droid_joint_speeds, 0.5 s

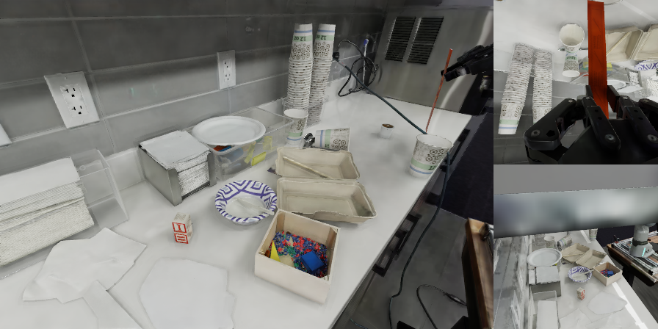R joints -26 -40 -41 -151 35 131 -97, 296 -325 292, 77 16 -61, -22 98 -1, 27. Camera 388 501 432, 45 -71 -54, -84 -54 0

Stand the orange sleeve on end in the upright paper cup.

[-0.04, -0.09, -0.01, -0.08, 0.02, 0.01, -0.01, 1.00]
